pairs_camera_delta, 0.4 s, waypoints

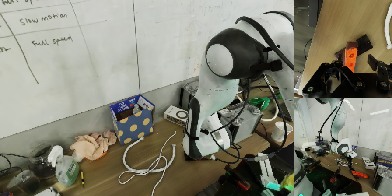R 285 283 901, 14 69 71, -80 -35 50, 66. Camera 902, -4 -80 -59

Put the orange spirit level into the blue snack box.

position x=+9 y=+65 z=+66 rotation rx=-1.0 ry=-0.5 rz=-0.2
